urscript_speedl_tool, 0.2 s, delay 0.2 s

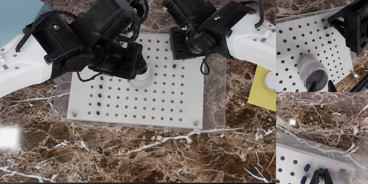R 100 826 348, -11 95 30, 98 6 18, 9. L -8 750 270, 50 85 12, 83 -44 -34, 18. Camera 875, -1 96 27, 100 1 0

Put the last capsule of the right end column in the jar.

speedl(in_tool([0.036, -0.019, -0.099, 0.15, 0.16, 0.04]), a=5) # right
rq_move(253) # right
speedl(in_tool([-0.078, -0.113, -0.094, 0.32, -0.02, 0.32]), a=5) # left
rq_move(208) # left
